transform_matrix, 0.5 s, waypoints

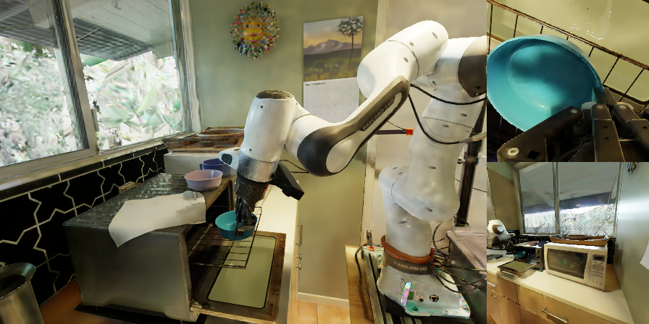R 427 258 190, 30 -8 -95, -46 86 -22, 3. Camera 214 749 498, 35 -91 -24, -93 -35 -5
matrix: -0.837 -0.456 0.304 0.427 -0.498 0.863 -0.078 0.258 -0.227 -0.216 -0.950 0.190; gripper: 0.003

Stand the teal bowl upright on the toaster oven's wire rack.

matrix: -0.821 -0.489 0.296 0.430 -0.532 0.843 -0.083 0.264 -0.209 -0.225 -0.952 0.188; gripper: 0.000
